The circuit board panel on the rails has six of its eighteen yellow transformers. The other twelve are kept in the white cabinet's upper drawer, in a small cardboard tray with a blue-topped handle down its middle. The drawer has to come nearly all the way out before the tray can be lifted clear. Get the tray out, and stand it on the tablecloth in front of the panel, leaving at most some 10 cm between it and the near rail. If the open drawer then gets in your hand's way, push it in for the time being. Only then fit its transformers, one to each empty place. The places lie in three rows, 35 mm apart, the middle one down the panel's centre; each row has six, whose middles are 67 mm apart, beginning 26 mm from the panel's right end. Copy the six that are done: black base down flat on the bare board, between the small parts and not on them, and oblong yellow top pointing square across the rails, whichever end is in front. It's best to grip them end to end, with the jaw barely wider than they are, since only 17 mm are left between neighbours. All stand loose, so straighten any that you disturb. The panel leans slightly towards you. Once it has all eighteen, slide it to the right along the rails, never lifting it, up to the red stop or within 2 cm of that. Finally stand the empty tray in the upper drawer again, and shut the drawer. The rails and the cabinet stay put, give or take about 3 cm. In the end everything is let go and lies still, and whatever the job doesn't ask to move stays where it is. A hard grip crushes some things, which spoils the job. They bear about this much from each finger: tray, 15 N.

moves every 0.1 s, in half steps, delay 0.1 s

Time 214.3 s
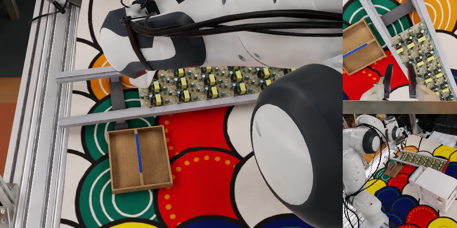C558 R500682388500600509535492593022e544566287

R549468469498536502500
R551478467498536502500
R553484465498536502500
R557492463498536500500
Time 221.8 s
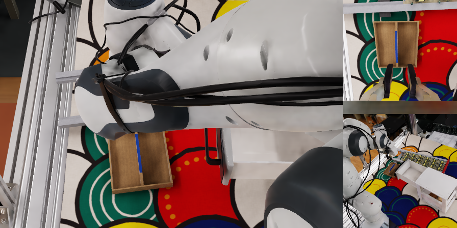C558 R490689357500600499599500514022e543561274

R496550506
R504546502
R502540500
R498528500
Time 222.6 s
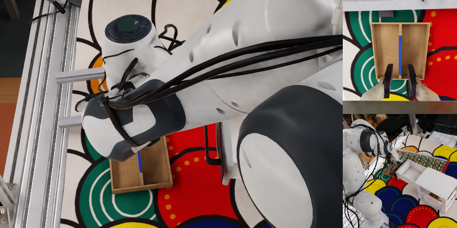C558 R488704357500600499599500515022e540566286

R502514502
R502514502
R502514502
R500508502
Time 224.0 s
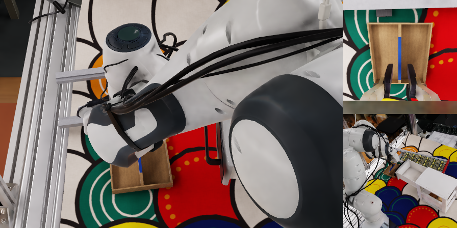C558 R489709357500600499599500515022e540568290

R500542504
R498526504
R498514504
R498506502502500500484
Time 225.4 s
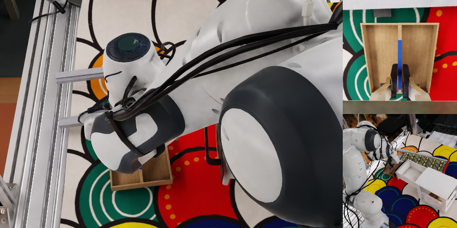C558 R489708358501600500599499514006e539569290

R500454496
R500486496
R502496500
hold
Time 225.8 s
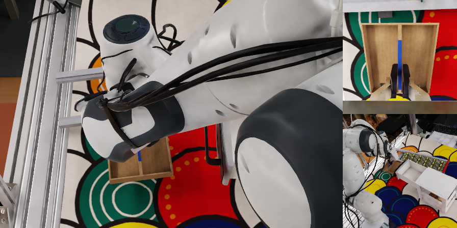C558 R489703357501600500599499514006e540565285

hold
hold
R500478500500494500500
R500460500500488500500
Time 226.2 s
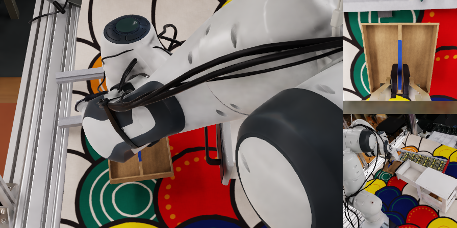C558 R489702357501600500599499515006e540565284

R502418498500476500500
R500394498500468500500
R502380498498466500500
R502382498498466500500
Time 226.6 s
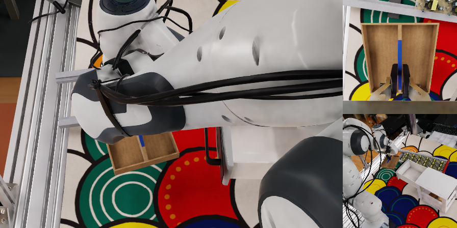C558 R489685358500600501594499534006e542560273

R516402498498466500500
R532416497498464500500
R548450495498462500500
R556474497498462502500
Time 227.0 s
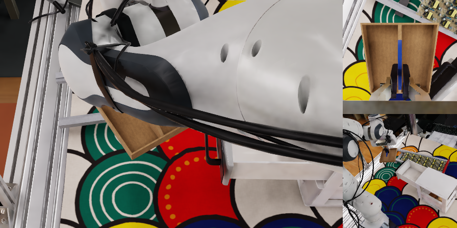C558 R493665357501600500581499558006e544557260

R566496495500464500500
R570500493500466500500
R546498495500478500500
R546500495500478502500
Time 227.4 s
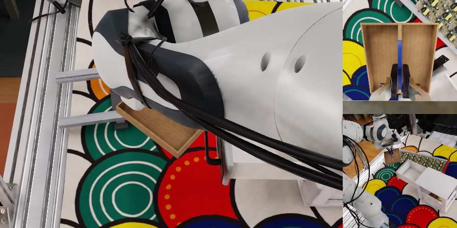C558 R506663356501600500564500577006e547556253

R556500497500468502500
R552500495500478502500
R548498495502478500500
R550500495502468500500
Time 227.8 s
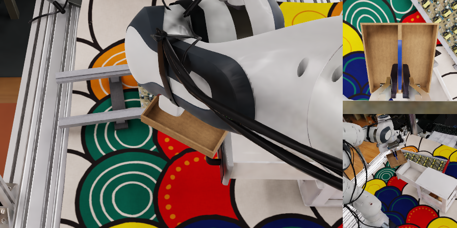C558 R517663356500600500546500589006e549556249

R550500497500480500500
R554500497500478500500
R552500495500468500500
R550500495500478500500
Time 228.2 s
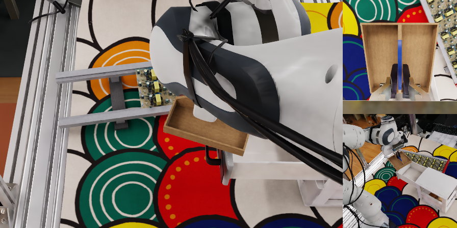C558 R527663355500600500530500596006e550556247

R554498495500478500500
R554500495500468500500
R548500495500478500500
R554498497500486500500
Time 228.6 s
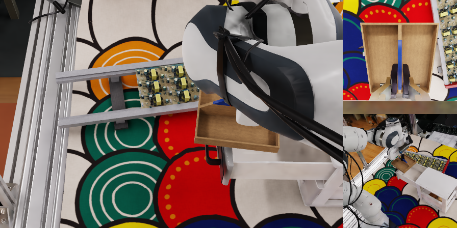C558 R540663354499600500510500599006e553556244

R554498495500482498500
R562500495500484500500
R556520495500492500500
R542542495
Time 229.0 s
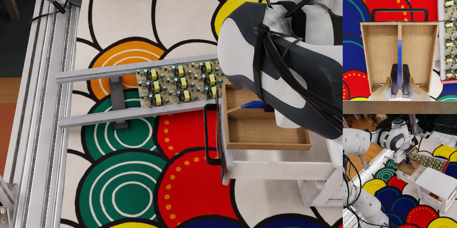C558 R550663354500600500500500600006e554556243

R542550497
R526556503
R504556504
R496560502
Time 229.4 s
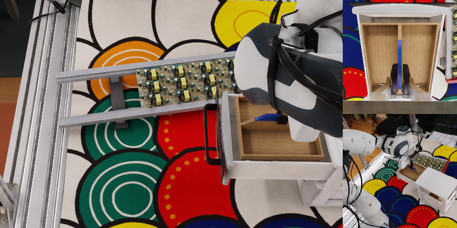C558 R556674353500600499500501600006e555556247

R500548502
R502526502
R500522502
R500522502
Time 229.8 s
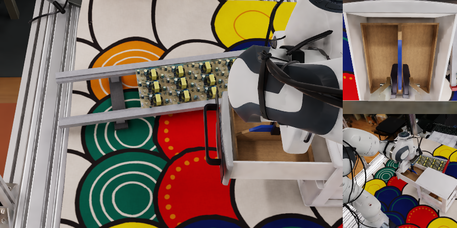C558 R556682353500600499500501600006e554556254

R500524502
R500518502
R500514502
R500516500
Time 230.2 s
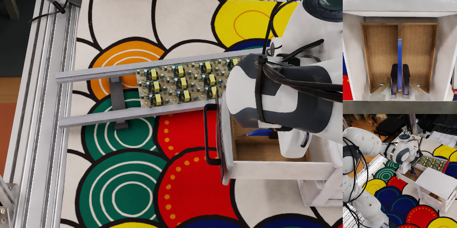C558 R556686353500600499500501600006e554556257

R500518500
R500516502
R500508502
hold
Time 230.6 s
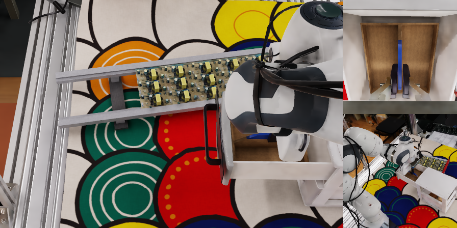C558 R556689353500600500500500600006e554557259

hold
hold
R500500502502502500514
R500500502502502500512
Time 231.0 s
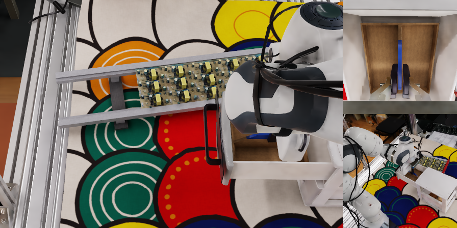C558 R556689353500600500500500600012e554557259

R500502500500500500506
hold
hold
hold
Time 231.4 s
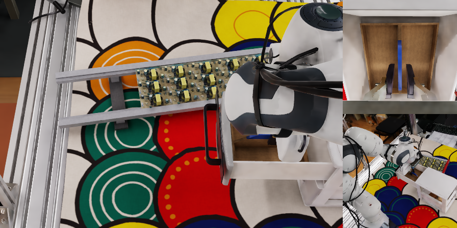C558 R556689353500600500500500600018e554557259

R500480500
R500464500
R486428498
R472410495
R446438497
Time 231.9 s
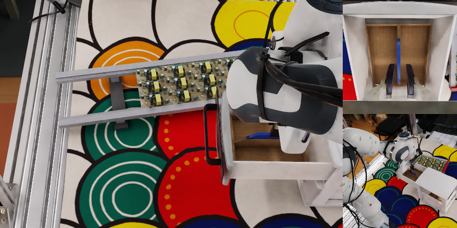C558 R553677353500600500500500600018e554556253

R434482497
R426512501
R456506503
R456494501
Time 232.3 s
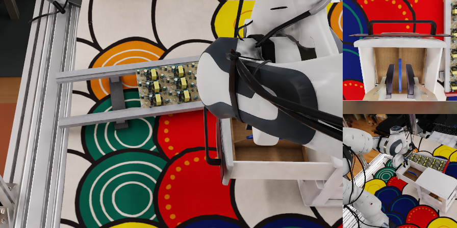C558 R541675353500600500500500600018e553556249

R446498499
R422500498
R450500501
R462510503
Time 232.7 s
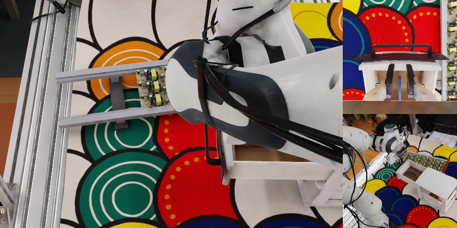C558 R529674353500600500500500600018e552556251

R450516501
R428524501
R456544501
R494562504
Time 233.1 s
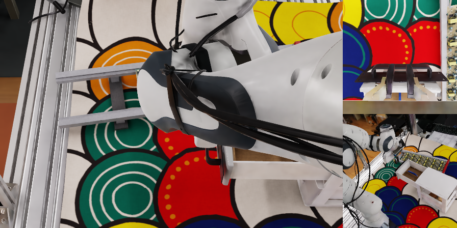C558 R517679353500600500500500600018e549557257

R508568502
R514538502
R528508501
R556494501
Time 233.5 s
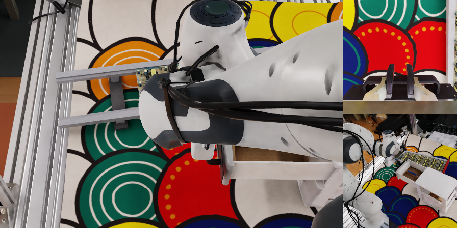C558 R520689353500600500500500600018e548557263

R572500497
R558500497
R556500499
R560498499
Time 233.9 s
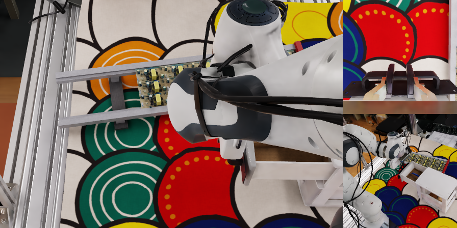C558 R532689353500600500500500600018e551557261

R572498499
R572498497
R566500497
R566500497
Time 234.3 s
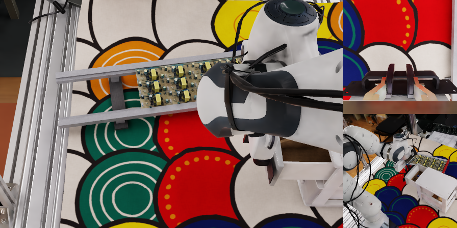C558 R545688353500600500500500600018e553557259

R568500499
R558500499
R550498499
R542498499
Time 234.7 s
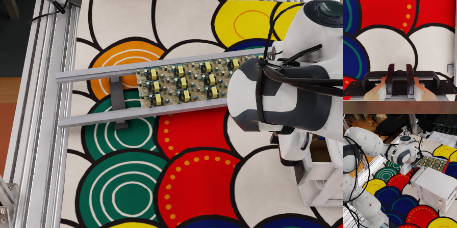C558 R558689353500600500500500600018e555557259

R526498499
R520500500
R520500500
R524500500
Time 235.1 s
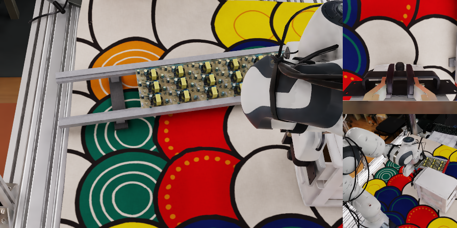C558 R563689353500600500500500600018e556557259

R522500500
R516500500
R514500500
R518500500
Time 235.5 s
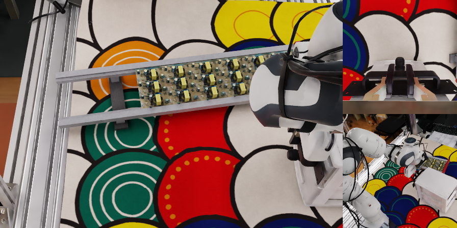C558 R567688353500600500500500600018e556557259

R514500500
R508500500
R504500500
R504500500
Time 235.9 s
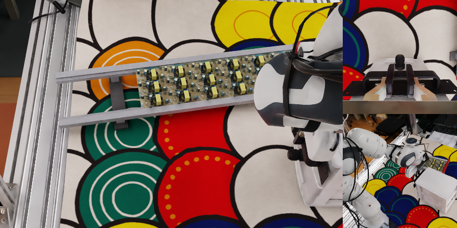C558 R568688353500600500500500600018e556557259

R504500500
R504500500
R504500500
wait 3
R488500500
R472500501
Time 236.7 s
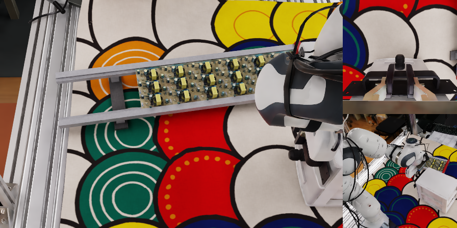C558 R569688353500600500500500600018e556557259

R458470501
R452440499
R466408497500500502540
R476402494500500502540
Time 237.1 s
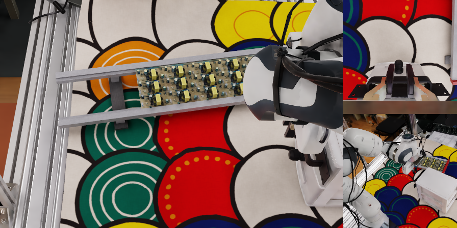C558 R562680354500600500500500600025e555556254

R484426496500502502540
R482446498500502500528
R486478498498500500515
R492492498498500500505
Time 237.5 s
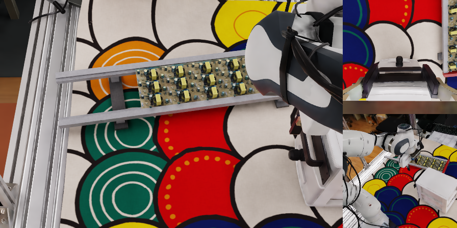C558 R560666353500600500500500600077e555556244

R496502498
R496502500
R496500500
R496500502
R496500500
hold
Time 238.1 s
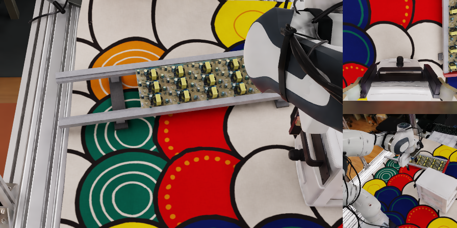C558 R559666353500600500500500600079e555556244

hold
hold
hold
hold
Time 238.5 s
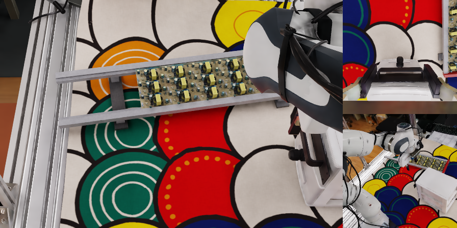C558 R559666353500600500500500600079e555556244

hold
hold
hold
hold
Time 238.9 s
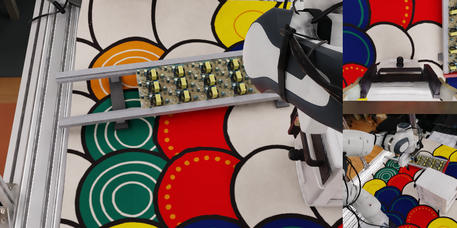C558 R559666353500600500500500600079e555556244

hold
hold
hold
hold
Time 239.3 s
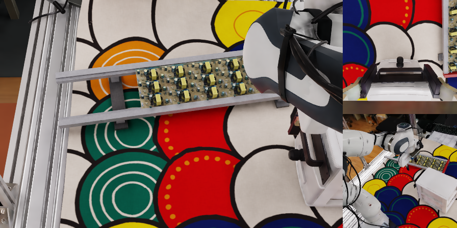C558 R559666353500600500500500600079e555556244

done
